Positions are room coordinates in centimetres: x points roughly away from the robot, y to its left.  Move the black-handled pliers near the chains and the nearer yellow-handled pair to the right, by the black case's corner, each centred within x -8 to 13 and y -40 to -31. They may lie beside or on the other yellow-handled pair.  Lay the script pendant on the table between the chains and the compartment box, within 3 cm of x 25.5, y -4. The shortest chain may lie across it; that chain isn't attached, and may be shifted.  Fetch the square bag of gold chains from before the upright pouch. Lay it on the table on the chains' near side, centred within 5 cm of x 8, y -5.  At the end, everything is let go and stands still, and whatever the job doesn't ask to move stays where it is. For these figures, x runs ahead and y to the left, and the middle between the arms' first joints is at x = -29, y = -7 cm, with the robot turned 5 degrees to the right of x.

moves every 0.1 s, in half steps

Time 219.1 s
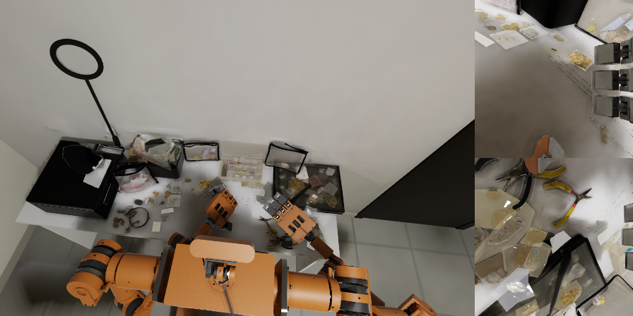C558 R565814346517598506488508401112e659772242 L480826367445583504480481596071e412796253

R478500518 L491500511499492494500
R478500520498498500500 L491500511499492494500
R478500518498496500500 L489498511499492492500
R487500511 L493498507500496496500
R485500514 L493500507500496496505
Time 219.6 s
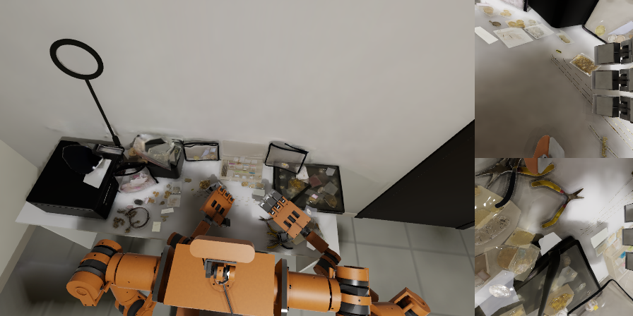C558 R561814350517598505490507401112e657778249 L478826369449586501473483595074e415795251

R479502516498498498500 L491500509499492494505
R478502518496496498500 L489498511499492494500
R480502518 L491498511497492492500
R478500520498496500500e472528517 L491500511497492492500
R478500518e468530517 L489498511499492494500
